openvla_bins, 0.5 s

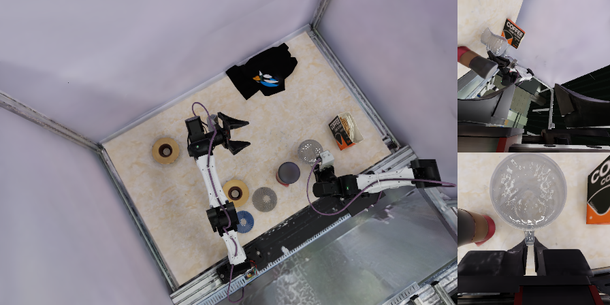R 379 74 1412, -29 -54 79, 92 -38 8, 13. L 63 -72 1214, 89 -35 29, -9 -75 -65, 91. Camera 1441, 0 -20 -98

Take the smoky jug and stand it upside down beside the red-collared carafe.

128 128 130 128 128 128 0 128 128 128 128 128 128 255
